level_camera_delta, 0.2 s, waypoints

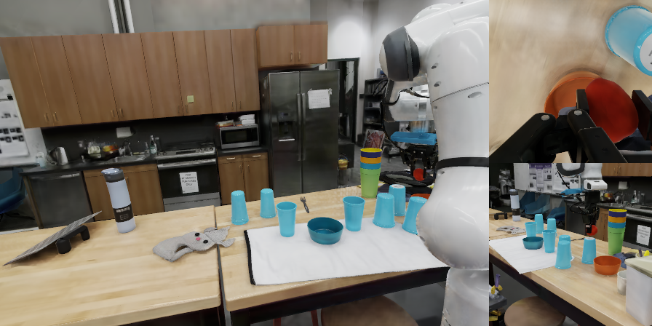R 642 321 865, 3 100 1, -49 0 87, 40. Camera 494, -2 25 97, 100 9 0

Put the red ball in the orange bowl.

R525530515498498503460
